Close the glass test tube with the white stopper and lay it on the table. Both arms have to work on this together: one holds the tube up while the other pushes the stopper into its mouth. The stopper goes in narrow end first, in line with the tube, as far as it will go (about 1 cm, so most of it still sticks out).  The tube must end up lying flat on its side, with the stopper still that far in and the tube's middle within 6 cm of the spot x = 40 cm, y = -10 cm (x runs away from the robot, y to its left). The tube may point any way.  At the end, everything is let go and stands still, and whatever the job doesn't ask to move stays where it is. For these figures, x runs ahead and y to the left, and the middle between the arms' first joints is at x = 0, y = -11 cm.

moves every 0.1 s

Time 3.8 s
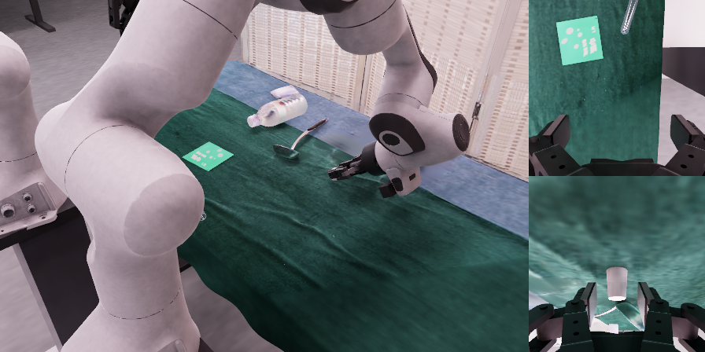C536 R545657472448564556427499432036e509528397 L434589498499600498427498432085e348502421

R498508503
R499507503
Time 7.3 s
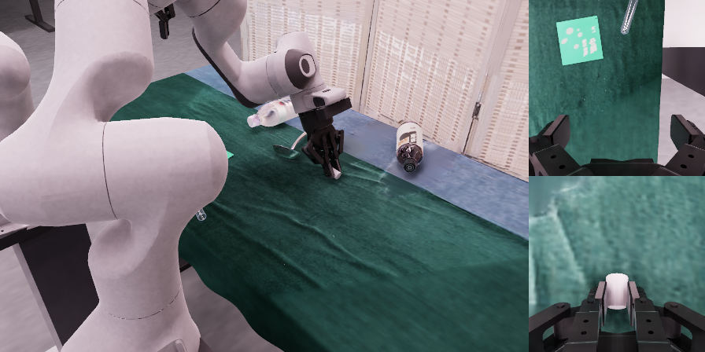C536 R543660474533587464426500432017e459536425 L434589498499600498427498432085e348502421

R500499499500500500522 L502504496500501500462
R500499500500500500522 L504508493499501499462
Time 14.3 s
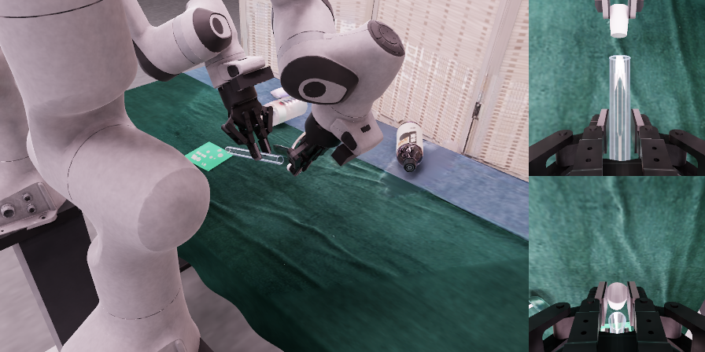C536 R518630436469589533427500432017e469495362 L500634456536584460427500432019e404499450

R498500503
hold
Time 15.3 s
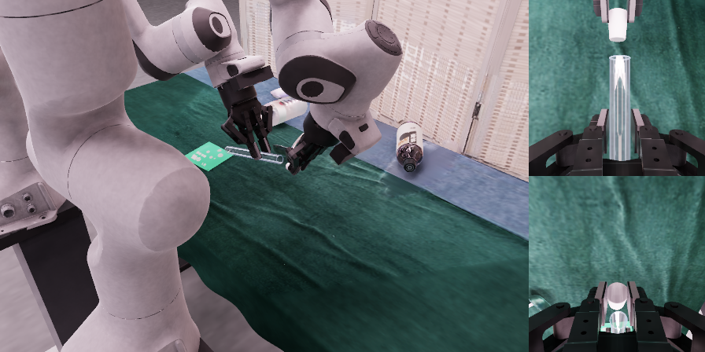C536 R517630436470589533426500432017e469495362 L499634456536584460427500432019e403499450

R494497505
R494497505
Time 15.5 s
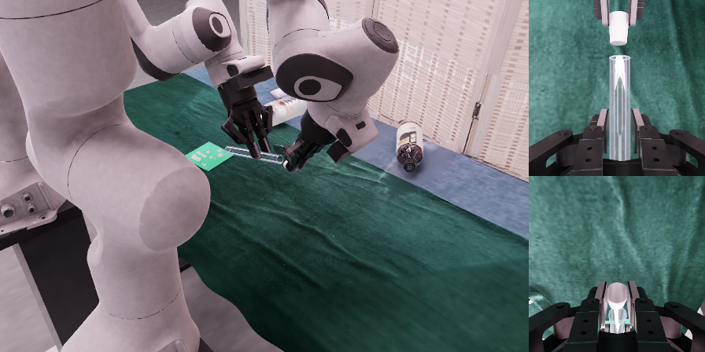C536 R516629437469589533426500432017e469495361 L499634456536584460427500432019e403499450

R495497505
R496498503500500501490
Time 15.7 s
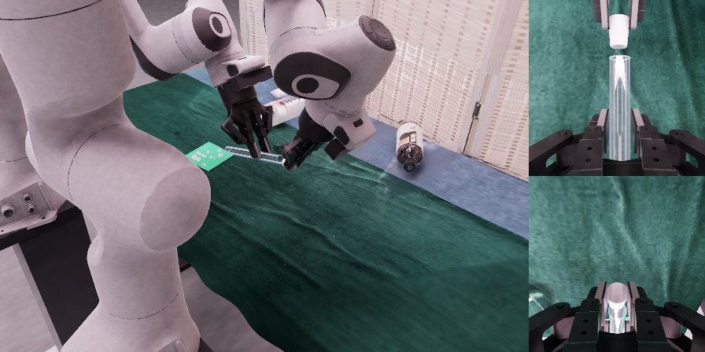C536 R515629438469589533426500432017e468495361 L499634456536584460427500432019e403499450

R496498503
R496498503
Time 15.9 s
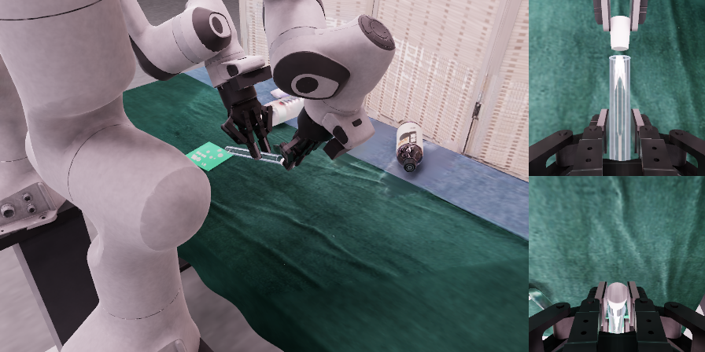C536 R515629438469589533426500432017e468494361 L499634456536584460427500432019e403499450

R497498503
R498498502
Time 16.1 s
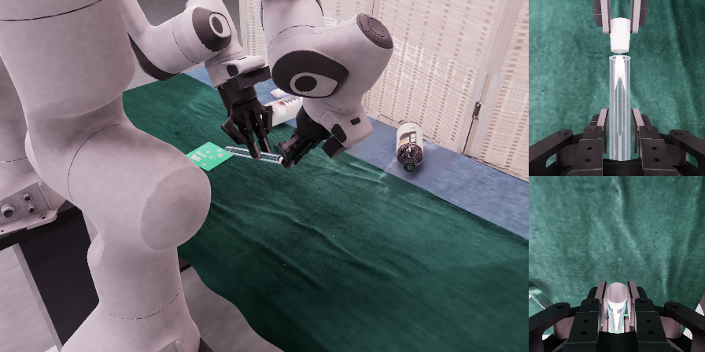C536 R514628439469589533426500432017e468494361 L499634456536584460427500432019e403499450

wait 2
R499500501
R499500502
R497500503
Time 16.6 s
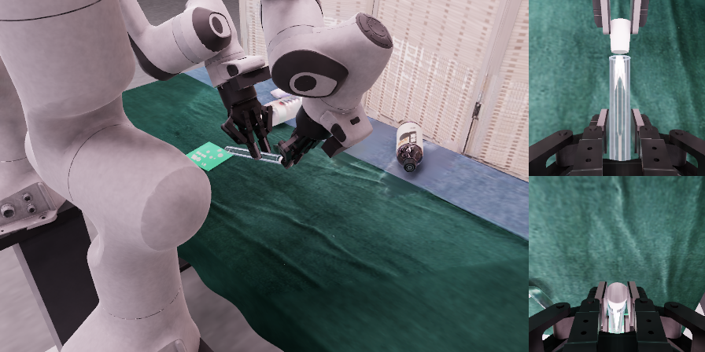C536 R514628439469589533426500432017e468494361 L499634456536584460427500432019e403499450

R497501504
R497502505
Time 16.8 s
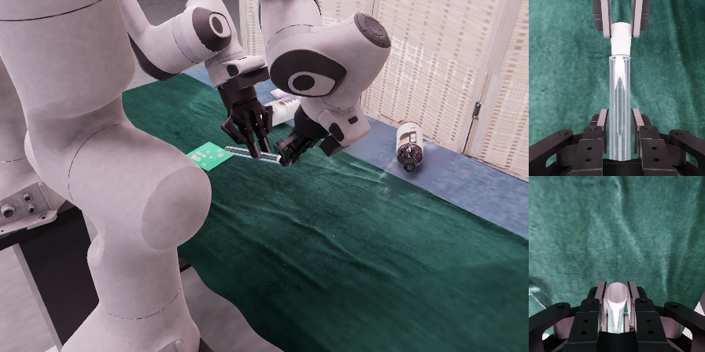C536 R513628440469589533426499432017e468494361 L499634456536584460427500432019e403499450

R497503505
R497503505
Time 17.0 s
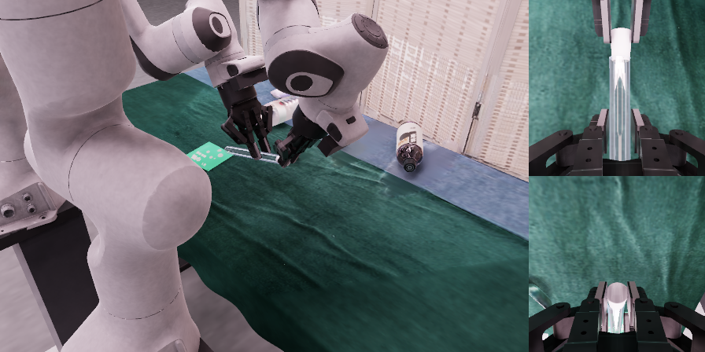C536 R512629441469589533426499432017e468495362 L499634456536584460427500432019e403499450

R497502505
R497502505
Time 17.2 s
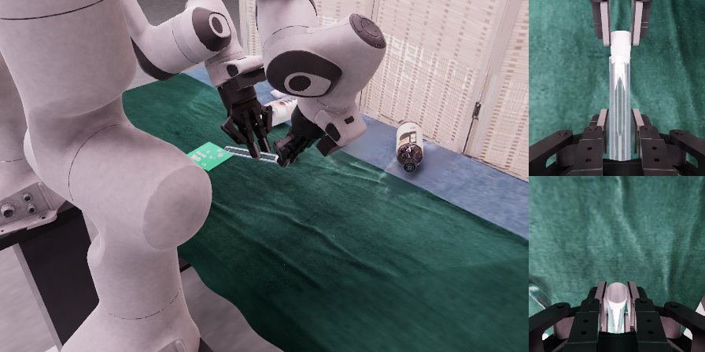C536 R512629441469589533426500432017e468495362 L499634456536584460427500432019e403499450

R496502506
R496502505
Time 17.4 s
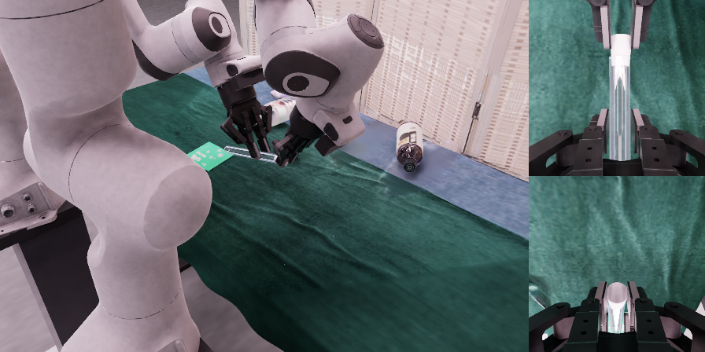C536 R511629442469589533426500432017e468495362 L499634456536584460427500432019e403499450

R497501505 L501499498
R497501504 L502499498
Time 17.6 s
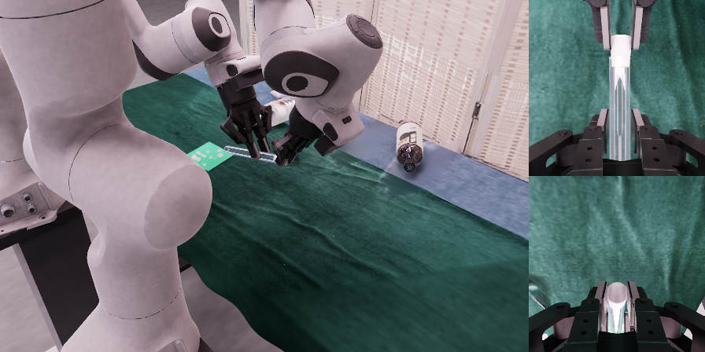C536 R511630442469589533426500432017e468495363 L499634456536584460427500432019e403499450

R498501504 L502499498
R498501503 L502499498
R498501503 L502499498
R498501503 L502499497
R498501503 L502499497
R498501503 L502499497
R498501503 L502499498
R498501503500499501525 L502499497
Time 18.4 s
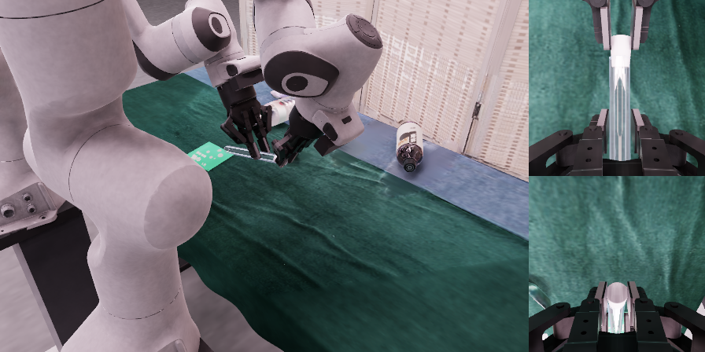C536 R511630442469589533426500432017e468495363 L499634456536584461427500432019e403499450

R498500503500499501525 L502499497
R499500502500499501525 L502499497
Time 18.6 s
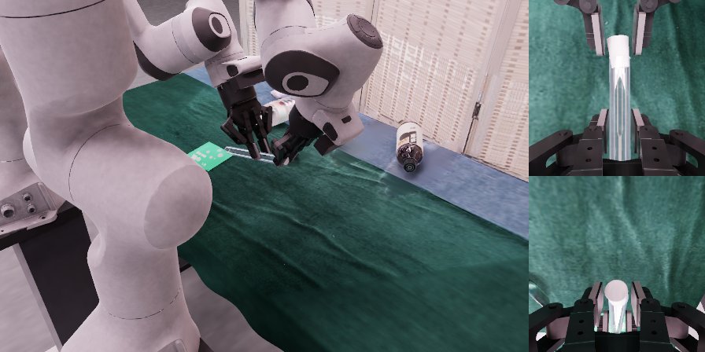C536 R511630443468589533427499432030e468495363 L500634455536584460426499432019e403499450

R501500500500500500517
R504497496500500500517 L499501502
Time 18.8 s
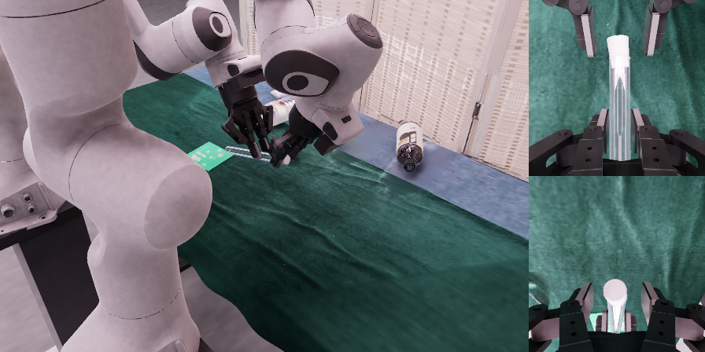C536 R511629443468589533427499432042e468495363 L500634455536584460427499432019e403499450

R506494494500500500509
R511486487500500500508 L500506501501500501490
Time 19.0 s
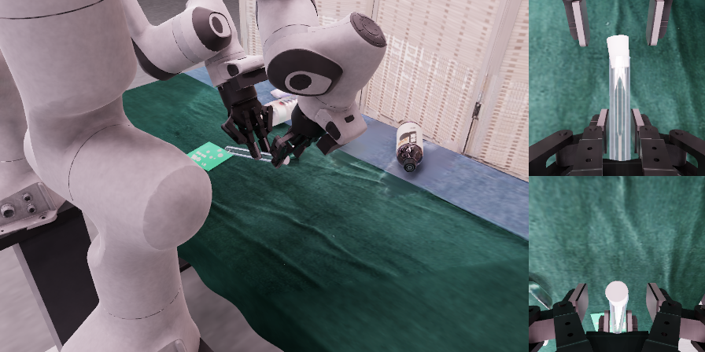C536 R512629442468589533427499432051e468495362 L500634455536584460427499432019e403499450

R515480481 L500511501503500503490
R522474473500499500534 L500523500507500506490
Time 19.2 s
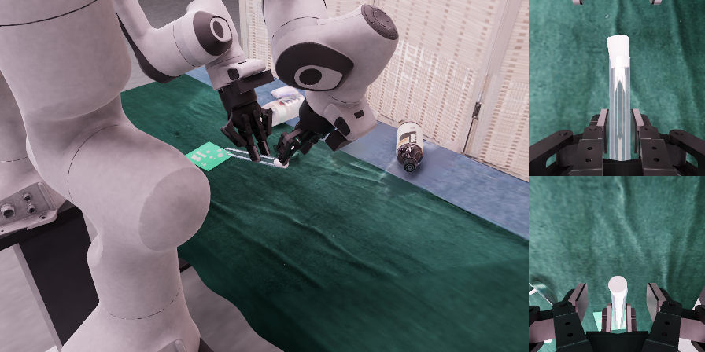C536 R516623437469589534426500432053e466494357 L499637456534586463427500432019e406500450

R525471469500499500534 L501530499509500508490
R527471469499499501531 L501536499510500509490
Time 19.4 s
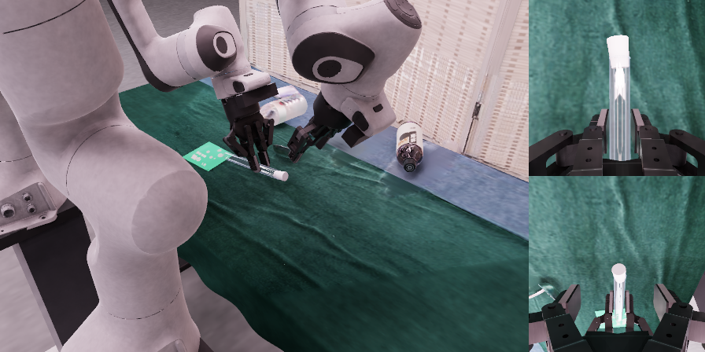C536 R522617431469589534427500432067e463494353 L499644455528591469427500432019e411503450

R525472470499499501522 L501537502511500510490
R519481478499499501514 L502531503509500509490
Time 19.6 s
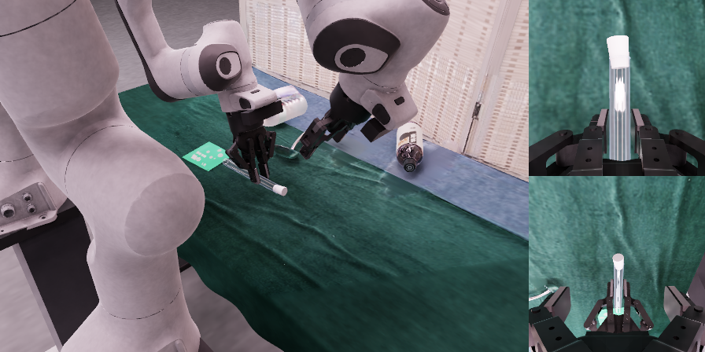C536 R526613427468589534427500432079e462494351 L499650456524594474427500432019e416505449

R512487484499500500506 L502526501507500507490
R504496493 L501517502504500503490
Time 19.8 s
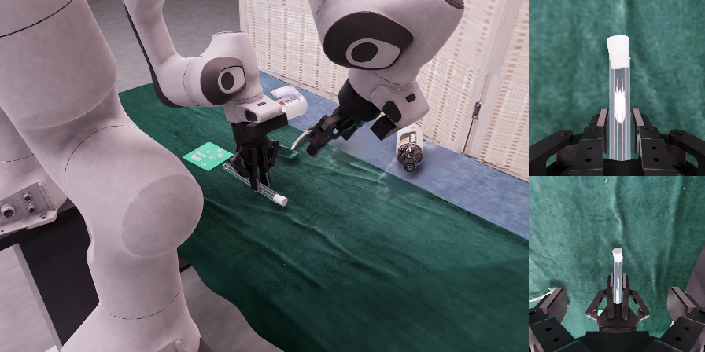C536 R529610424468589534427500432085e461494349 L499656455518596479426499432019e421508448

R501498497 L500513502
L500507500
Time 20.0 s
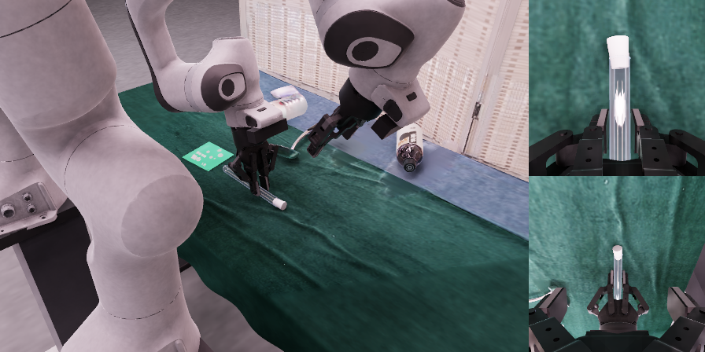C536 R529610423469589534426500432085e461494349 L499659456518597481427500432019e423510448

L501504500
L502502500
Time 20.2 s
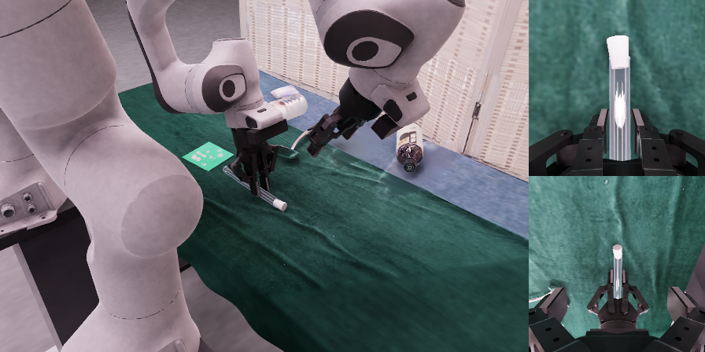C536 R529610423469589534427500432085e461494349 L499659456518596481427500432019e423510448

L501502500
hold
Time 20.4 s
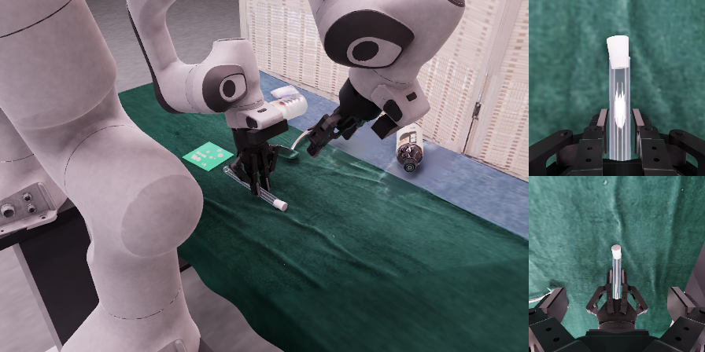C536 R529610423468589533427499432085e461494349 L499659456518596481427500432019e423510448

hold
hold
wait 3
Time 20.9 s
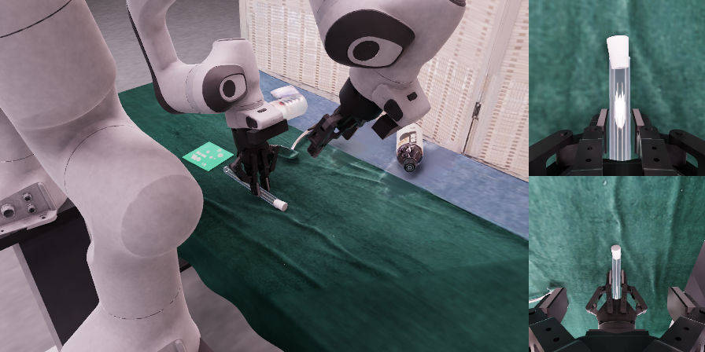C536 R529610423468589533427499432085e461494349 L499659456518596481427500432019e423510448

L500501501500500501523
L500501501500500501523
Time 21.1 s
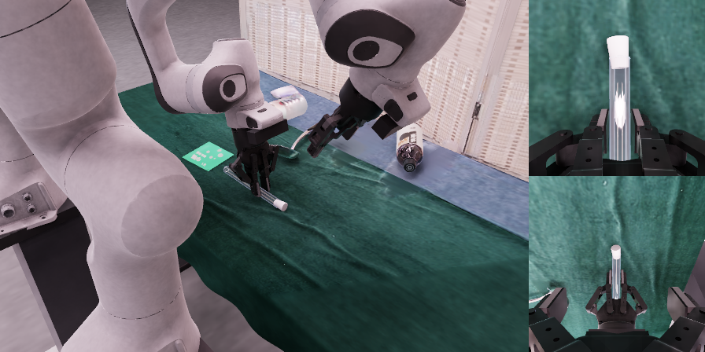C536 R529610423468589533427499432085e461494349 L499659456518596481427500432023e424510448

L500501500500500501523
L500499500501500500516
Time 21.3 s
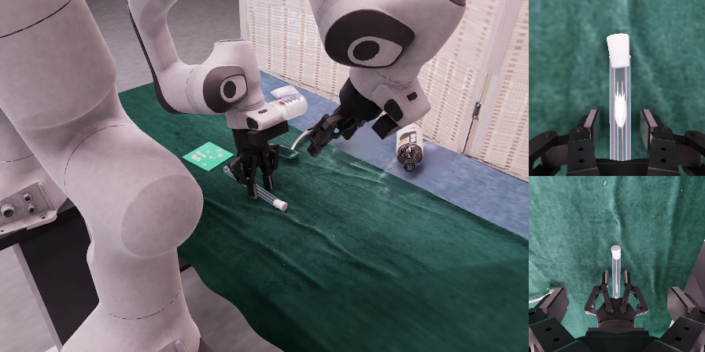C536 R529610423468589533427499432085e461494349 L499660456517597481427499432036e424511448

L500494500500500500515
L499490501500500500509
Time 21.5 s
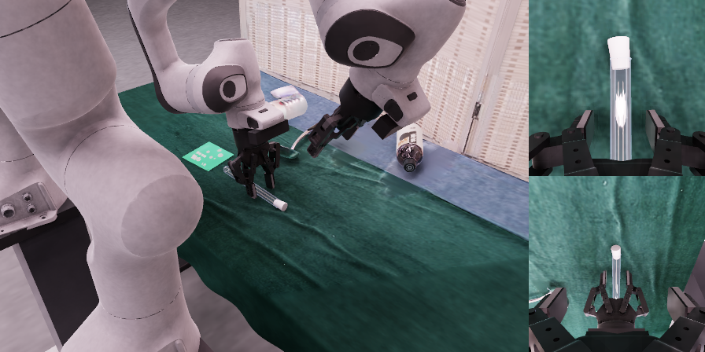C536 R529610423468589533427499432085e461494349 L499659456518597481427500432048e423510447

L497477502500500500540
L496468502500500501534
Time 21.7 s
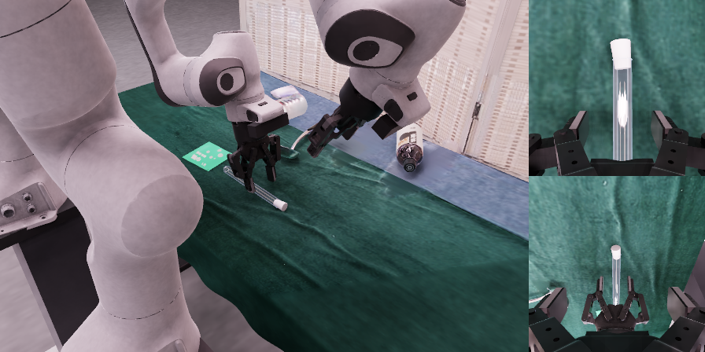C536 R529610423468589533427499432085e461494349 L499656457518597481427500432054e421508447

L493456504500500501531
L491452508500500501522
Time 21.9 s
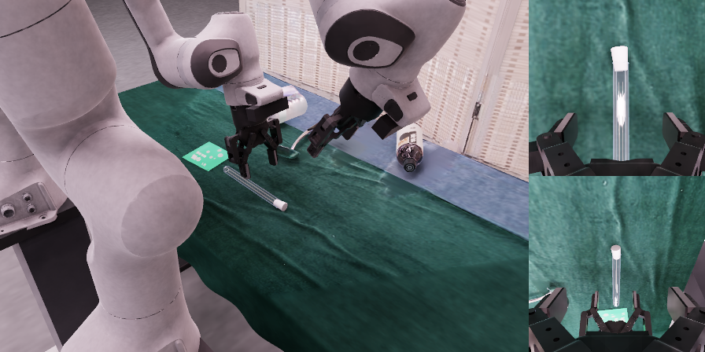C536 R529610423468589533427499432085e461494349 L498644458518597481427500432077e411503447

L490454509500500501513
L490457507
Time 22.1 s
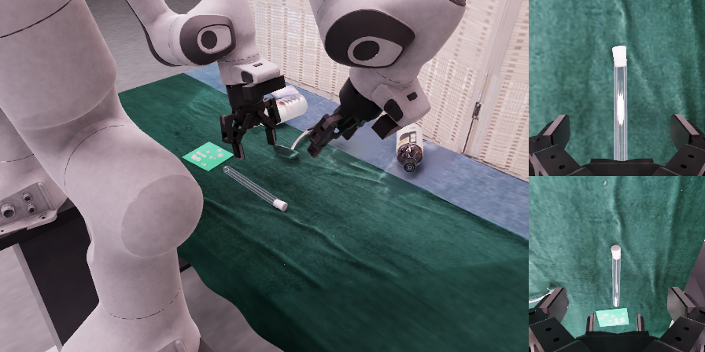C536 R529610423468589533427499432085e461494349 L497634459517597481427500432085e402499448

L493470505
L494480503
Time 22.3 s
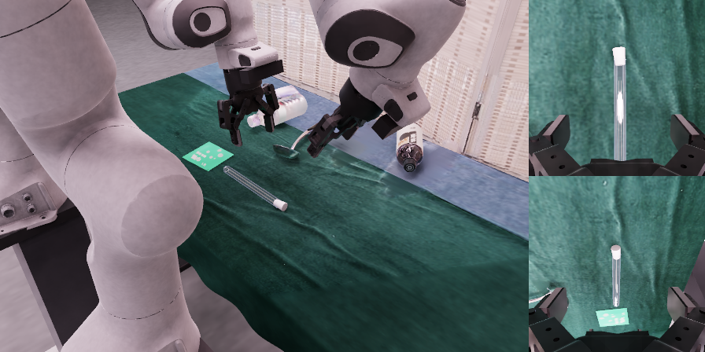C536 R529610423468589533427499432085e461494349 L496628460517597481427500432085e397497448

L497494501
hold
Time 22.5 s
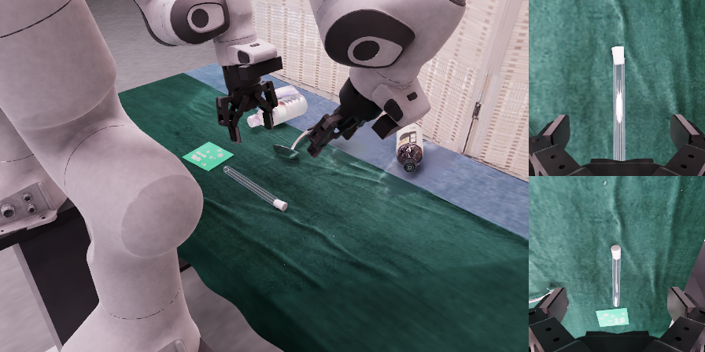C536 R529610423468589533427499432085e461494349 L495627461517597481427499432085e395496448

hold
hold
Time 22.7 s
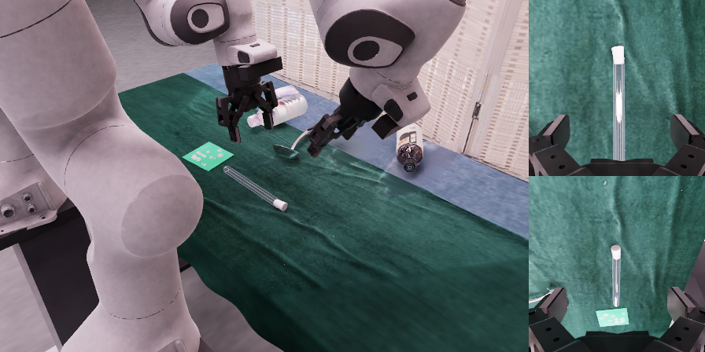C536 R529610423468589533427499432085e461494349 L495627461517597481427499432085e395497448

hold
hold
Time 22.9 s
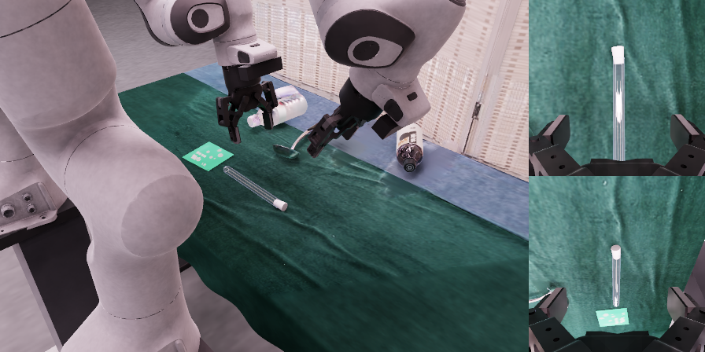C536 R529610423468589533427499432085e461494349 L495627461517597481427499432085e395497448

hold
hold
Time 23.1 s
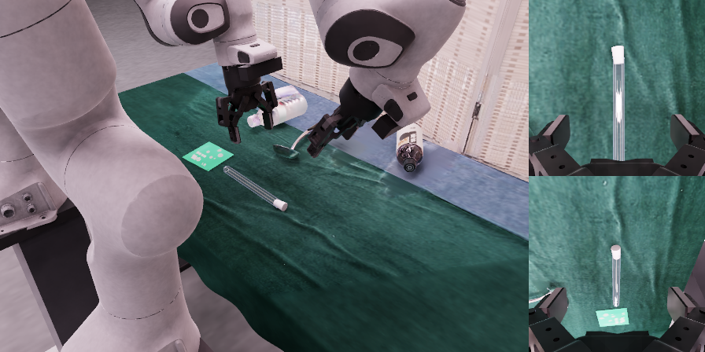C536 R529610423468589533427499432085e461494349 L495627461517597481427499432085e395497448

hold
hold
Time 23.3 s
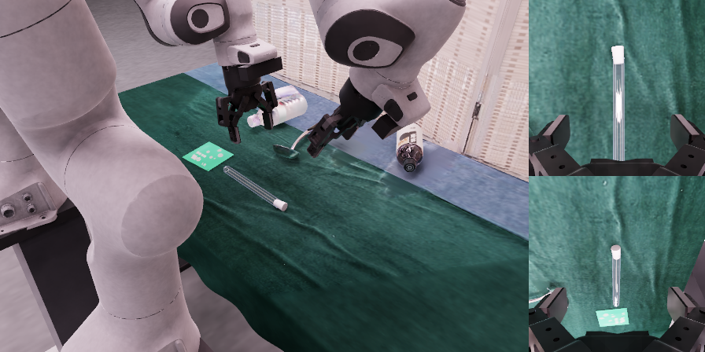C536 R529610423468589533427499432085e461494349 L495627461517597481427499432085e395497448

hold
hold
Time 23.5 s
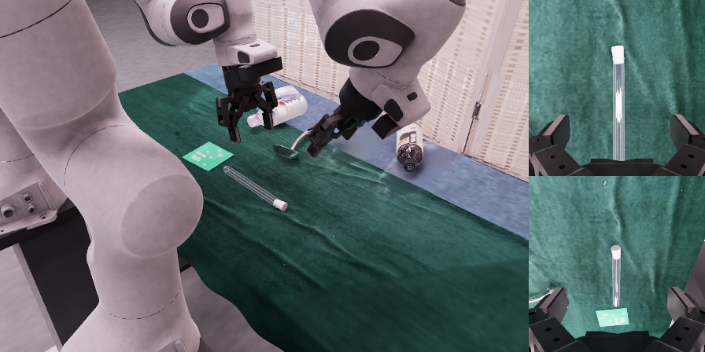C536 R529610423468589533427499432085e461494349 L495627461517597481427499432085e395497448

hold
hold
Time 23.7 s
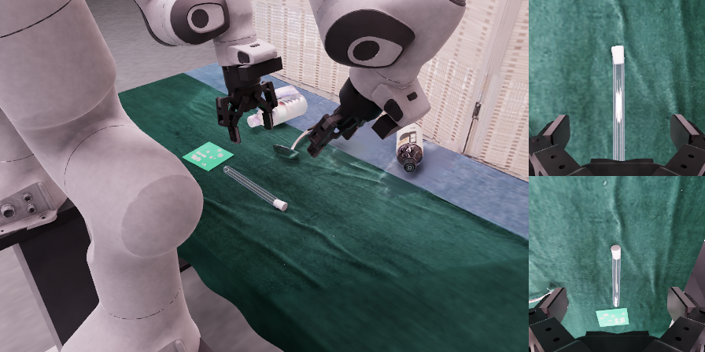C536 R529610423468589533427499432085e461494349 L495627461517597481427499432085e395497448

done
